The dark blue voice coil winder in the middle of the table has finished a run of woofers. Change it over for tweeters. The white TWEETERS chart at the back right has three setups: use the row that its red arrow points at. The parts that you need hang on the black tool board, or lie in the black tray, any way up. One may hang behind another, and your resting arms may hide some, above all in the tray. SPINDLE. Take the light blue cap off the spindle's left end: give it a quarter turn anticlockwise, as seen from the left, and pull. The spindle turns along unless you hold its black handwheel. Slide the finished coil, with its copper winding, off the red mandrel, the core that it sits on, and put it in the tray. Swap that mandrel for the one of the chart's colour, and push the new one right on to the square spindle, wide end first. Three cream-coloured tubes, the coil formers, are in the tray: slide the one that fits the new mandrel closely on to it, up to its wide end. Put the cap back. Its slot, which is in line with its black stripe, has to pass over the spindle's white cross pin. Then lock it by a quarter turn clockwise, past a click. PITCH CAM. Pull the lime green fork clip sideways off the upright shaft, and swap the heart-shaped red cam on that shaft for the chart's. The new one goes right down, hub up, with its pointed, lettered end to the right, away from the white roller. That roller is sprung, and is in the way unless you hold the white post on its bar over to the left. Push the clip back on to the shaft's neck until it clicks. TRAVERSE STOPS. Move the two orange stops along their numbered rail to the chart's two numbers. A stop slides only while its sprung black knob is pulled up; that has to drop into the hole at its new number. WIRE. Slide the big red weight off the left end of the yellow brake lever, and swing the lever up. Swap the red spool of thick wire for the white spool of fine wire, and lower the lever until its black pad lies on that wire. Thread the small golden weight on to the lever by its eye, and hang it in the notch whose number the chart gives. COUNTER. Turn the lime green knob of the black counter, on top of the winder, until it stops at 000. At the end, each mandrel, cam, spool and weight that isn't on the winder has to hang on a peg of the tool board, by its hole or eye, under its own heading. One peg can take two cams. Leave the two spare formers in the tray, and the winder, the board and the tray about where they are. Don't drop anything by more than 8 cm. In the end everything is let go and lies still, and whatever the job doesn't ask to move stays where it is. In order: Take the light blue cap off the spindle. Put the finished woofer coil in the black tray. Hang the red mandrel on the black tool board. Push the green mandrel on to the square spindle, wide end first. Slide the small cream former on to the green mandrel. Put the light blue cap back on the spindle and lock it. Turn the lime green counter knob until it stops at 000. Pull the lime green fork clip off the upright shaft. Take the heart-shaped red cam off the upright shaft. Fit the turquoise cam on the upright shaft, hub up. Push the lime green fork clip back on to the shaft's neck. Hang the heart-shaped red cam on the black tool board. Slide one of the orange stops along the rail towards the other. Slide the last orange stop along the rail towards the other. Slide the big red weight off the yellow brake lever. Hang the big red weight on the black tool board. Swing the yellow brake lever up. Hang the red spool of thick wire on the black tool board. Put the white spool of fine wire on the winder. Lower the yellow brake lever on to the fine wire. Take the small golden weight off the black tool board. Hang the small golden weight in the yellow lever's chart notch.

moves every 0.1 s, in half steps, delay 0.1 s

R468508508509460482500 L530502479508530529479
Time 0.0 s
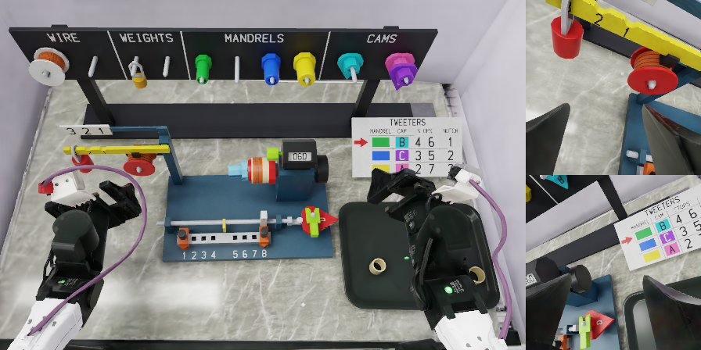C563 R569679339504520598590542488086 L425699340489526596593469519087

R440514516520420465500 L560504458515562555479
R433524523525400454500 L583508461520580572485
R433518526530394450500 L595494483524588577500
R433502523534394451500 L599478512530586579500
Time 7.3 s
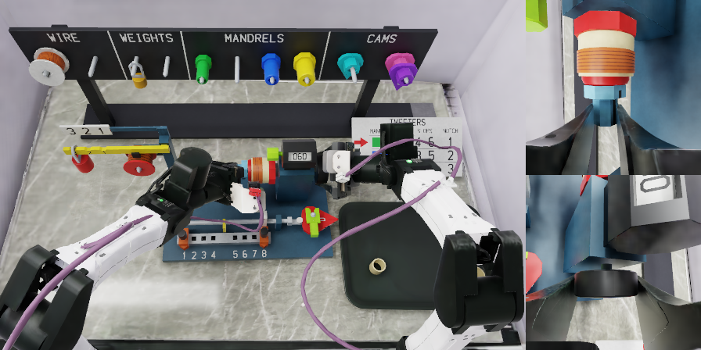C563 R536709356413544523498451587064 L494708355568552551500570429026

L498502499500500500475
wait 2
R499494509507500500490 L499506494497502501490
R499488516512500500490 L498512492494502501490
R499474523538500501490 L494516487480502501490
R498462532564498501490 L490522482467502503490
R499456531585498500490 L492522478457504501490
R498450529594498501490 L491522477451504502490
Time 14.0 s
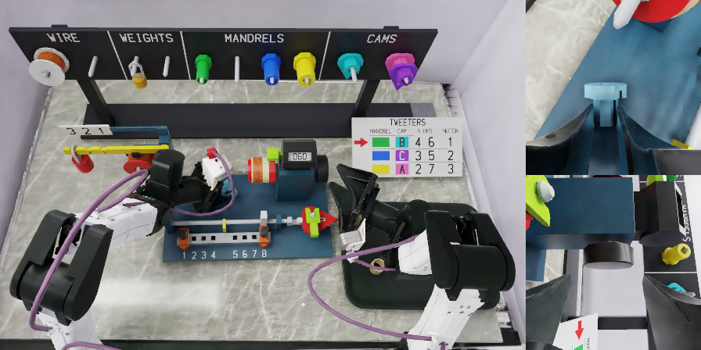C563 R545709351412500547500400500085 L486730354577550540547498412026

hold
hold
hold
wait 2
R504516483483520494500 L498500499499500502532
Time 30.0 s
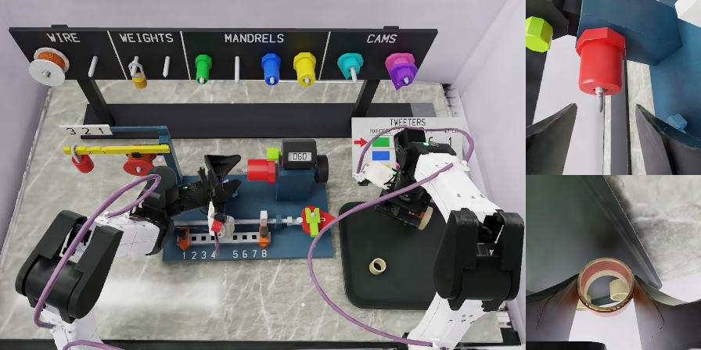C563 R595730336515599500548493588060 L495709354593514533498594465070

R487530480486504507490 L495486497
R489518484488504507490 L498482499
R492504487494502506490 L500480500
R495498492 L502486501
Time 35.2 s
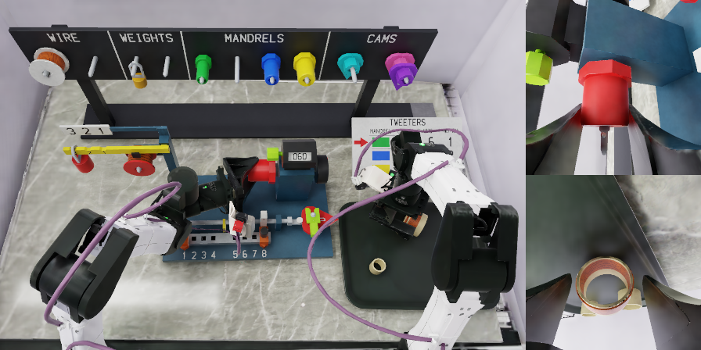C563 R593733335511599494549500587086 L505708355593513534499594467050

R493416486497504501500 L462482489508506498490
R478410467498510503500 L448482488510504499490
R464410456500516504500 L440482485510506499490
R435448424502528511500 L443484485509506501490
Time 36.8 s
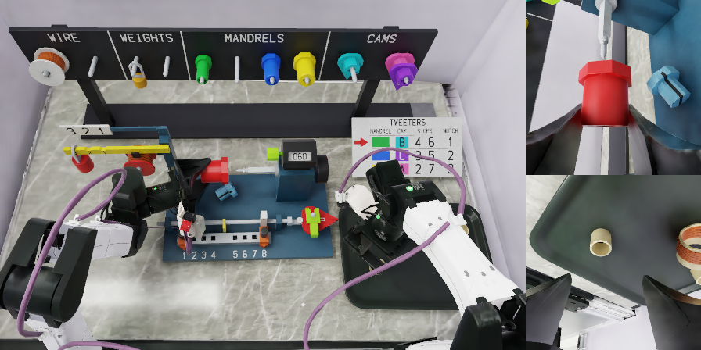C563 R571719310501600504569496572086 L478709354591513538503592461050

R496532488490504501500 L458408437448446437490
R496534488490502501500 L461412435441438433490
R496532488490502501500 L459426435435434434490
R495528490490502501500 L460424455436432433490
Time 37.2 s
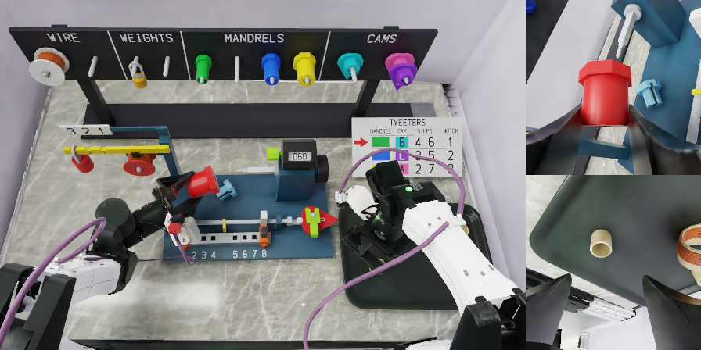C563 R571720310501600503570497572086 L473700342582505556535574442050

R496518495494502501500 L460430474434430433490
R496506500 L470440495434432433490
L479448510433432435490
L494448534434432436490
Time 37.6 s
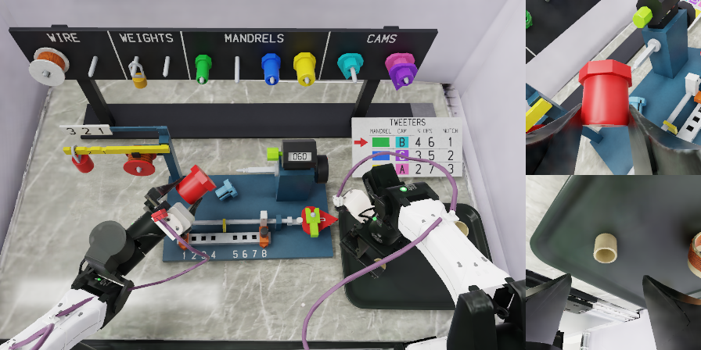C563 R571724309501600499570500571086 L472687336565501576569540440050

L505448548435434439490
L515448562436434440490
L524452573436436440490
L532456583437438443490
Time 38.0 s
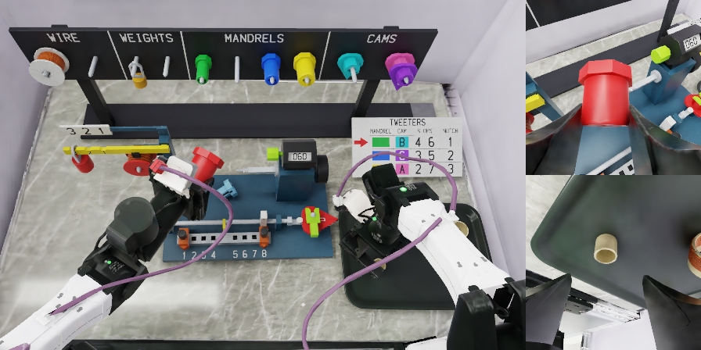C563 R571724309501600499571500571086 L477678343545513589589501455050

L538458584437438443490
L541448588442440443490
L546442587445442445490
L537442572458454454490
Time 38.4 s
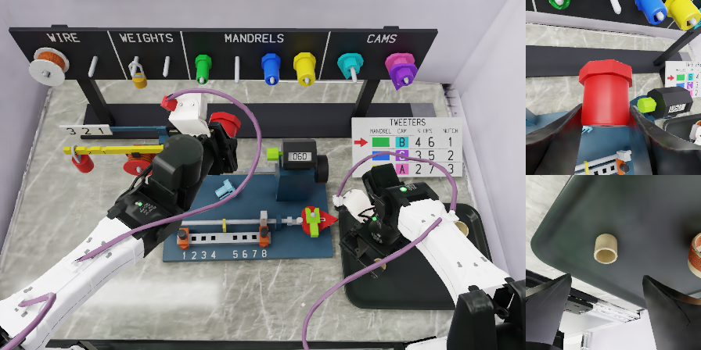C563 R571724309501600499571500571086 L486669358526531591593467484050

L527448558472466463490
L506476547483482479490
L492488549491492492490
L489500538497494498490
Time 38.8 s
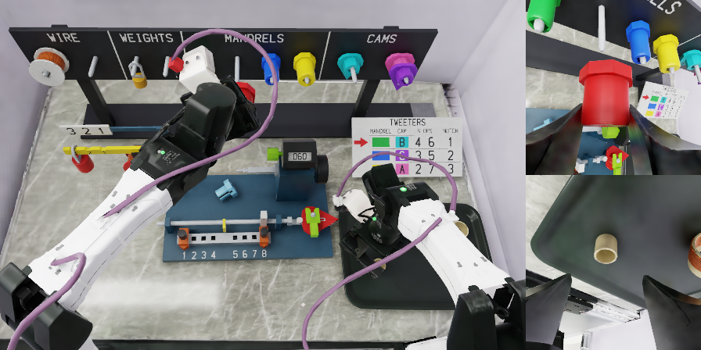C563 R571724309501600499571500571086 L493663367520541589587451503050

L491504525498496499490
L495494511
L497478508505498496490
L495474511506498494490
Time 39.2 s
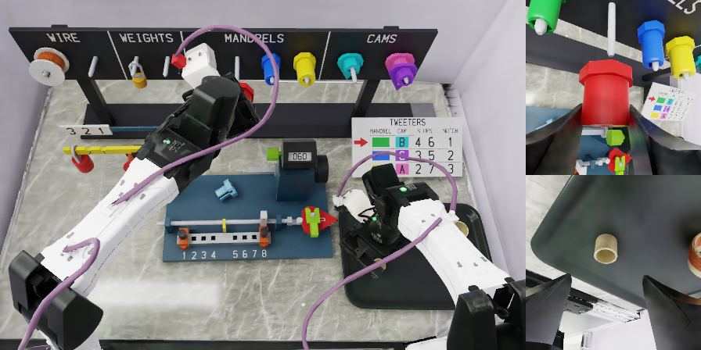C563 R571724309501600499571500571086 L493667370517545588588453507050

L495472511508498495490
L495472511508498495490
L497472512508498495490
L497472512508498495490
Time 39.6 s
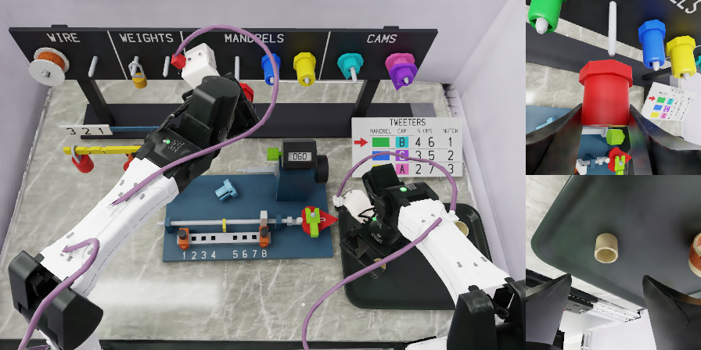C563 R571724309501600499571500571086 L493667370517545587588452507050

L499478509508498495490
L498488506
L497494505
L497496505
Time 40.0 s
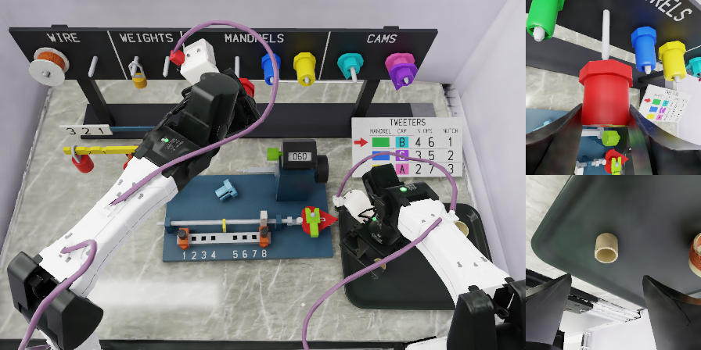C563 R571724309501600499571500571086 L493664371518543588587451506050

L498498503
L496502502
L496504500
L496506500
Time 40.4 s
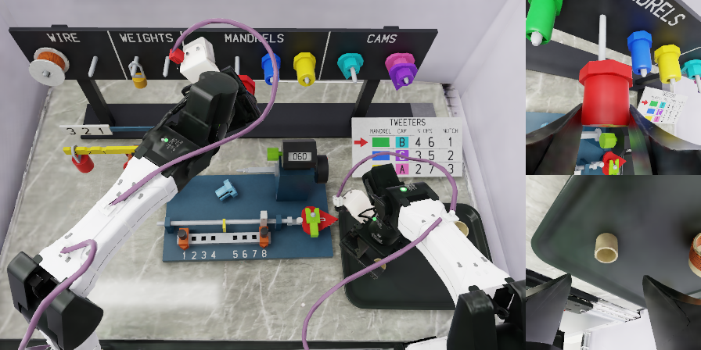C563 R571723309501600499571500571086 L493663371518541589586450505050

L495508497
L495508497
L497504498
L497498498
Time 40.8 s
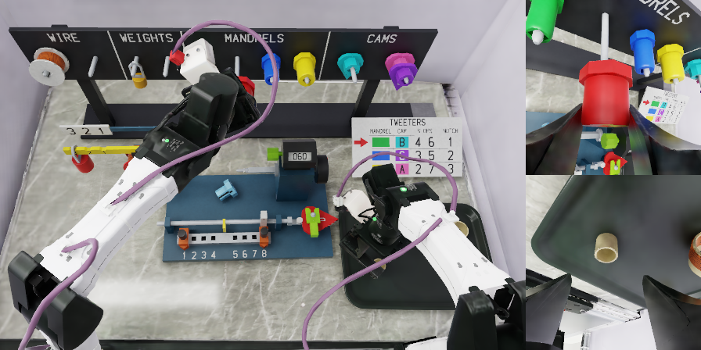C563 R571723309501600499571500571086 L493664371518542589587450506050

L498494499
L498494499
L498494499
L499494497
L499496497
L499494497
L498496503
L496496509
L496496514
L496496517
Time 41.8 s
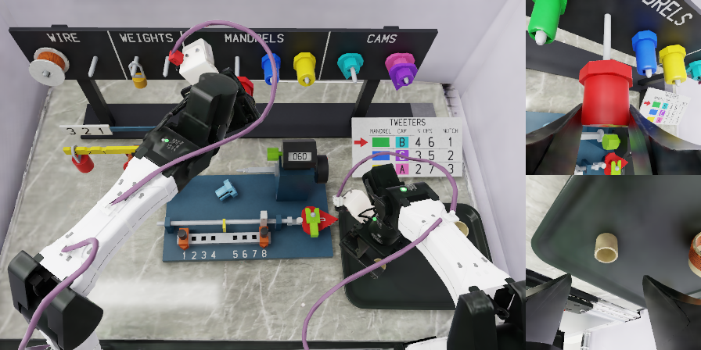C563 R571723309501600499571500571086 L492664372517542589587451507050

L500496514
L506496513
L510500511
L512502508
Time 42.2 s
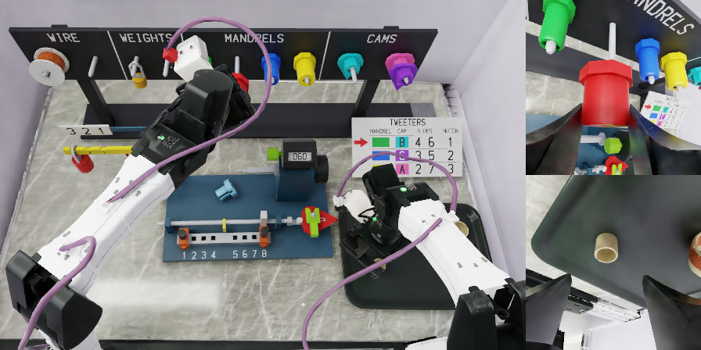C563 R571723309501600499571500571086 L490663373516541590586450508050

L512504508
L512506508497506501490
L513508506497506501490
L509510504496504502490
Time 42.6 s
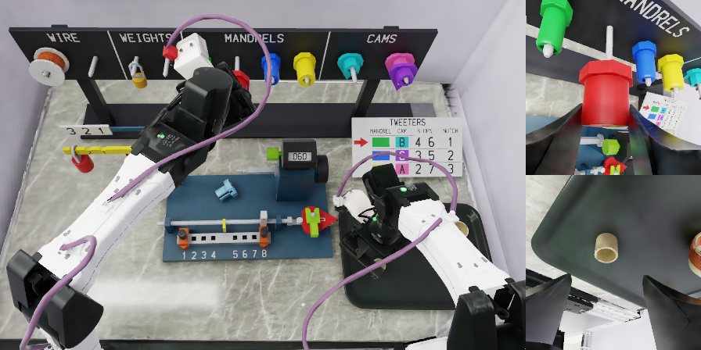C563 R571723309501600499571500571086 L491662374516541590586449507050

L506512499
L503508499
L499504497
hold
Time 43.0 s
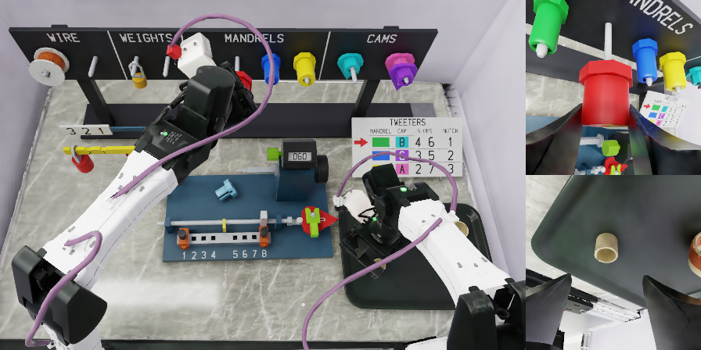C563 R571723309501600499571500571086 L492664374517542589586450507050

hold
L501496498
L501496498
L501496498
L500496500
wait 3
L499498502
L500500504
L499500509
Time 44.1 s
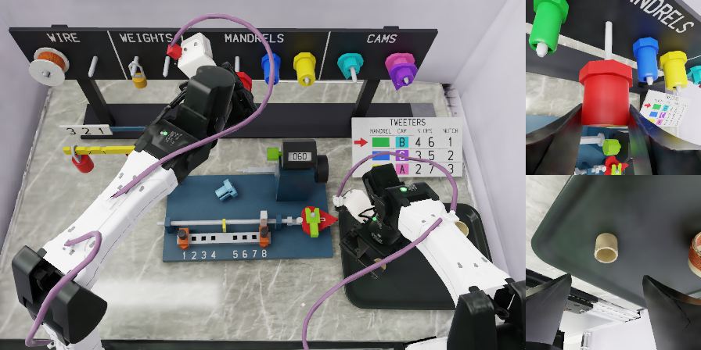C563 R571723309501600499571500571086 L492664374517543589587451507050

L500502512
L501506517
L500512522
L499510521
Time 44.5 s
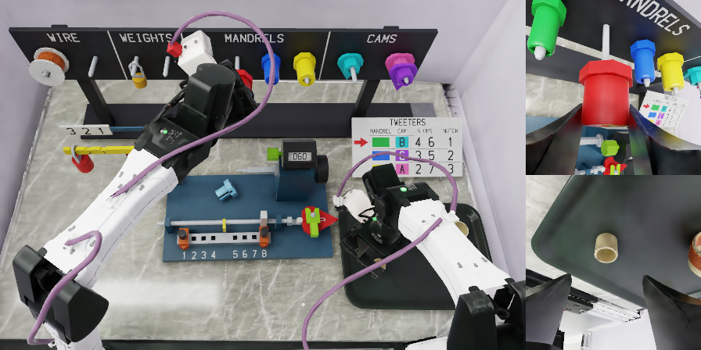C563 R571723309501600499571500571086 L492663375517542589587450507050

L498508522
L498506522
L500506522
L500508522
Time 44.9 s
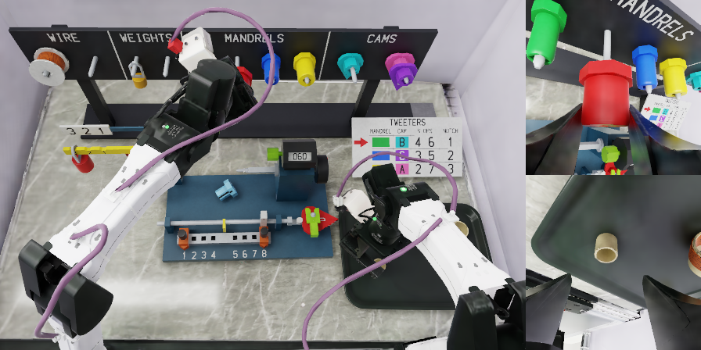C563 R571723309501600499571500571086 L492664378517542589587451507050

L500508522
L500508522
L500508522
L499508523
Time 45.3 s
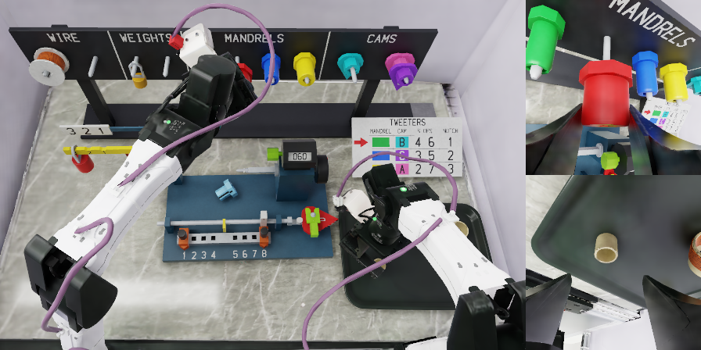C563 R571723309501600499571500571086 L492664380517542589587450507050

L499508521
L499508521
L498508522
L499508521
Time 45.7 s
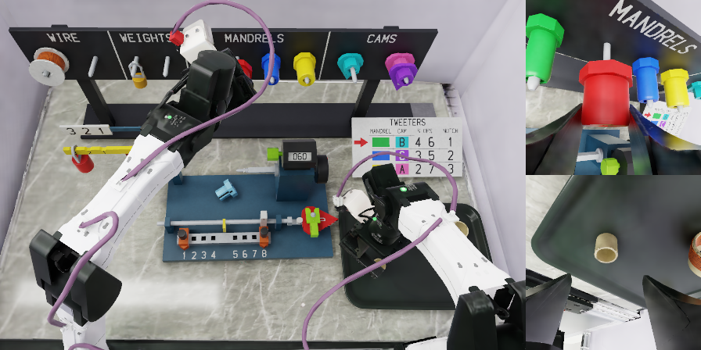C563 R571723309501600499571500571086 L492665383517542589587450507050

L499508523
L499508523
L499508521
L499508521
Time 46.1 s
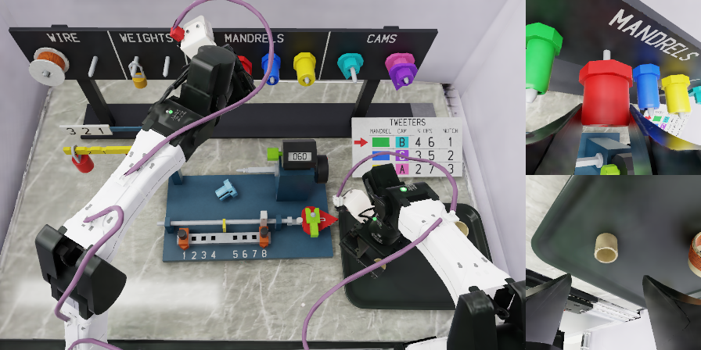C563 R571723309501600499571500571086 L492665386517542589587450507050

L499508521
L499508521
L500508522
L498506522
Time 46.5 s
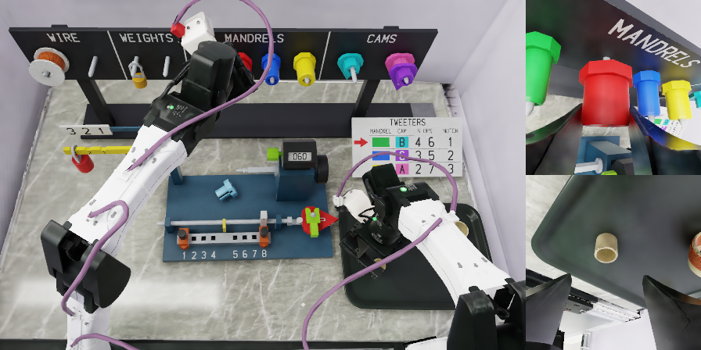C563 R571723309501600499571500571086 L492665388517542589587450507050

L498506522
L498504518
L498504511
L498502506
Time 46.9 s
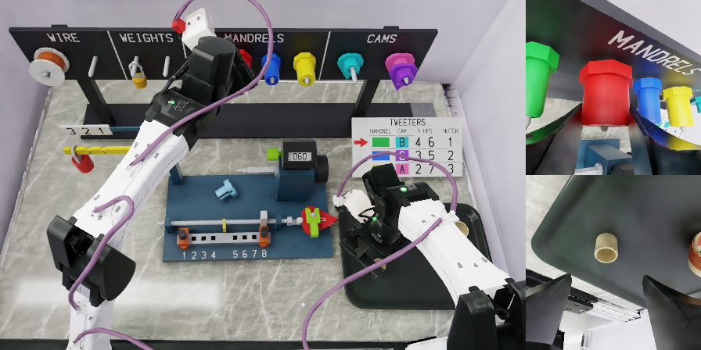C563 R571723309501600499571500571086 L492666390517542589587451507050

L500502504
L500502504
L500502504
L500502504
L500502504
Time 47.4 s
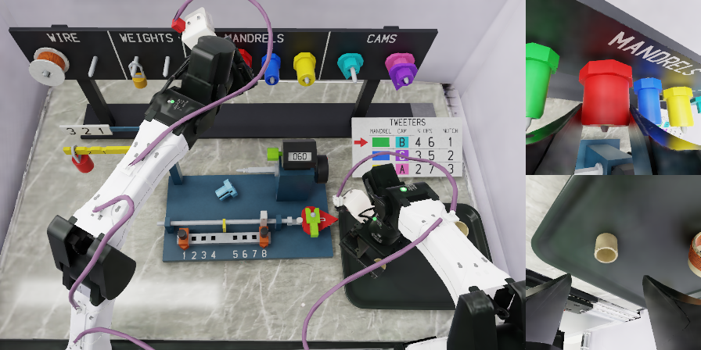C563 R571723309501600499570500571086 L492666391517543589587451507050

L500502504
hold
hold
hold
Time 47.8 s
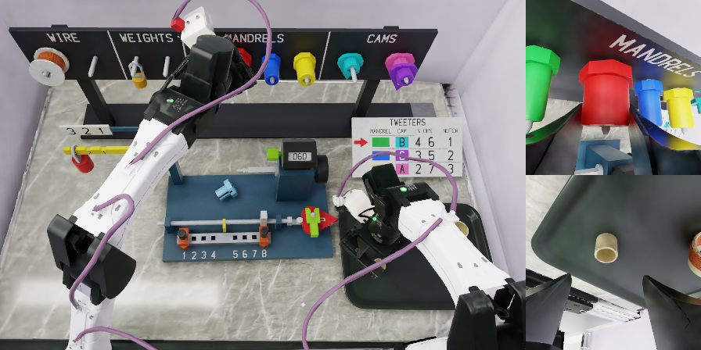C563 R571723309501600499570500571086 L491666391517543589587451507050

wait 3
L503500499503502499517
L501500498503502499517
L500500500501500498516
L498510496
